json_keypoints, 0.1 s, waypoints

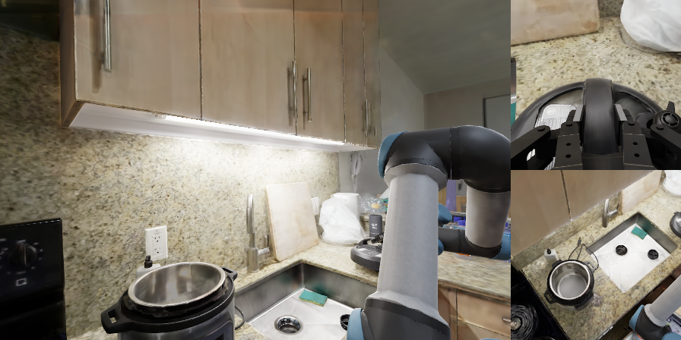R 392 -695 280, 80 -24 -55, -29 -96 0, 26. Camera 40 396 599, 72 -70 0, -70 -72 -2
{"arm": {"points": [295.6, -666.1, 345.7, 398.5, -673.0, 280.1, 385.1, -717.2, 280.0]}}

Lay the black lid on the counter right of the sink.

{"arm": {"points": [294.8, -666.9, 331.2, 393.9, -686.0, 265.6, 388.2, -705.2, 265.6]}}
